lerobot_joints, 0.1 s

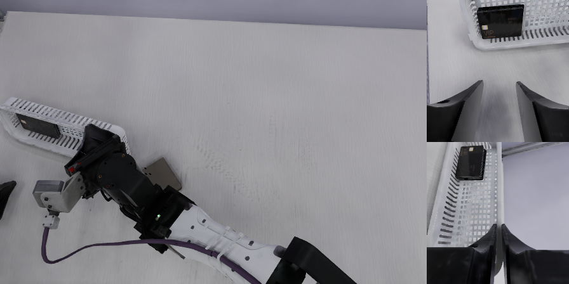R joints 56 137 97 29 3 -73, 404 237 120, 57 79 -21, 37 -1 93, 8. L joints 42 96 24 44 57 24, 329 424 47, 92 -30 -26, -31 -95 1, 50. Camera 138 0 752, 38 2 -92, 5 -100 0
{"right_j1.pos": 56.2, "right_j2.pos": 136.8, "right_j3.pos": 96.6, "right_j4.pos": 28.5, "right_j5.pos": 2.7, "right_j6.pos": -72.7, "right_grip.pos": 9, "left_j1.pos": 42.2, "left_j2.pos": 96.3, "left_j3.pos": 24.1, "left_j4.pos": 44.3, "left_j5.pos": 57.3, "left_j6.pos": 24.3, "left_grip.pos": 58}

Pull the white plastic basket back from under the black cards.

{"right_j1.pos": 57.4, "right_j2.pos": 136.0, "right_j3.pos": 95.1, "right_j4.pos": 31.3, "right_j5.pos": 5.0, "right_j6.pos": -76.2, "right_grip.pos": 0, "left_j1.pos": 42.2, "left_j2.pos": 96.3, "left_j3.pos": 24.1, "left_j4.pos": 44.3, "left_j5.pos": 57.3, "left_j6.pos": 24.3, "left_grip.pos": 58}
